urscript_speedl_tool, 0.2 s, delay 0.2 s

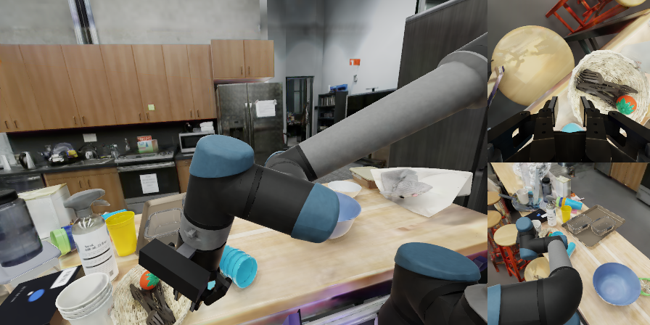R -126 317 283, -34 93 14, -86 -36 35, 28. Camera 435, -2 25 97, 100 7 0

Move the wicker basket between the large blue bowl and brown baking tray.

speedl(in_tool([0.001, 0.001, 0.095, -0.01, 0.00, 0.01]), a=5)
rq_move(170)
